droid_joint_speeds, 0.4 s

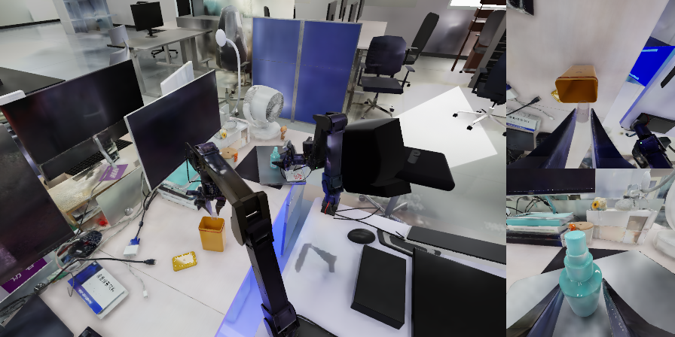R joints -43 102 15 70 -51 -14, 318 -418 64, 96 17 -22, 17 -99 -1, 52. L joints -30 116 118 -90 -1 42, 332 114 184, -1 1 -100, -95 -30 1, 19. Camera -49 594 825, 35 -71 -61, -90 -44 0

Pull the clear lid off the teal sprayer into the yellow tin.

[-0.04, -0.03, -0.01, -0.08, -0.04, -0.04, 0.00, 0.09, -0.04, -0.50, 0.50, 0.06, 0.08, 1.00]
